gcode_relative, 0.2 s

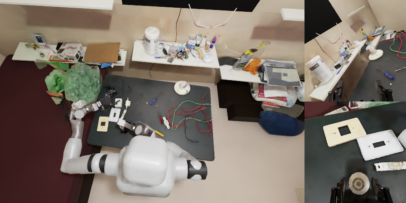R 266 214 35, 24 67 -71, 94 -34 0, 59. L 430 246 259, 50 -87 0, -75 -43 -50, 67. Camera 25 -13 1238, 36 1 -93, 6 -100 2

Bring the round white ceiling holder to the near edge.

T1 G91 G1 X-0.8 Y0.5 Z2.4 A0.3 B0.1 C0.1 S59.3
T2 G91 G1 X-0.3 Y-0.2 Z-0.8 A0.0 B0.2 C0.0 S68.6
